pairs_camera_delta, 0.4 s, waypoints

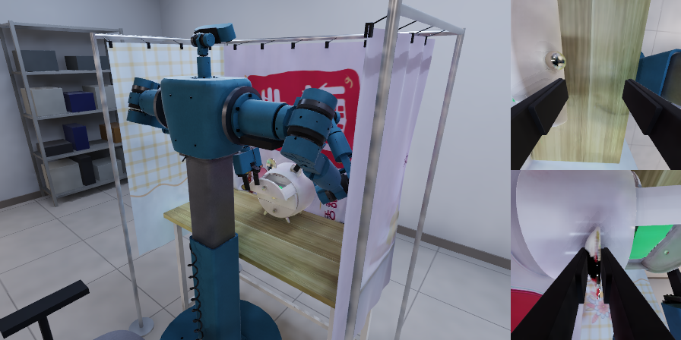R 196 -8 1421, -41 68 61, -64 27 -72, 12. L -14 65 1337, 18 96 23, -59 29 -75, 60. Camera 750, 0 -94 -34

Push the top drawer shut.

R: position x=+0 y=+0 z=+0 rotation rx=+0.1 ry=-0.1 rz=-0.1 grip=-4 | L: position x=+13 y=+4 z=+20 rotation rx=+3.6 ry=-0.5 rz=-0.4 grip=+1
